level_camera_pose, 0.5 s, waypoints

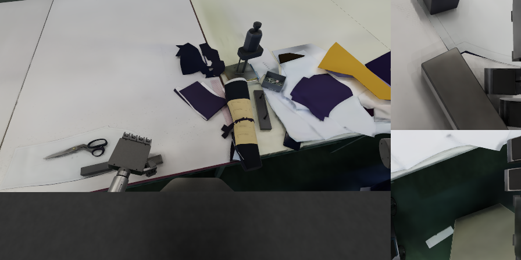R 800 499 344, -40 91 8, -51 -30 81, 64, tips -106 -38 151, -135 -104 151, -114 -126 153, -51 -80 41, -35 -101 42. L -241 739 232, -21 97 -14, -54 0 84, 30, tips -109 51 145, -119 100 138, -88 107 138, -47 84 40, -29 104 40. Base. Head 0 61. Camera 763, -1 88 48, 100 1 0
R700625336460591508449470581064t500500500i500500500m500500500r500500500l500500500 L440685308479597486446500584030t500500500i500500500m500500500r500500500l500500500 B500500500 E500500

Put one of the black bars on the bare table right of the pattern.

R700625336460591508449470581061r500500499 L439683307478596485446501584020
